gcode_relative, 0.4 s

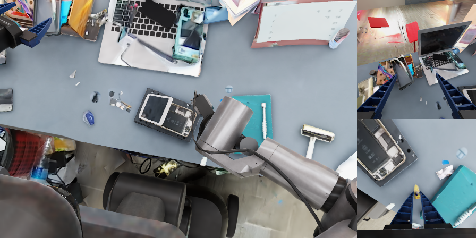R 238 -167 12, 5 5 -100, 68 -73 0, 16. L 430 315 253, 76 -21 -61, -27 -96 0, 101. Camera 183 -169 863, 9 15 -98, 17 -98 -13

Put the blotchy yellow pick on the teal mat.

T1 G91 G1 X-31.9 Y-8.2 Z-0.3 A-0.4 B0.7 C-16.4 S12.1
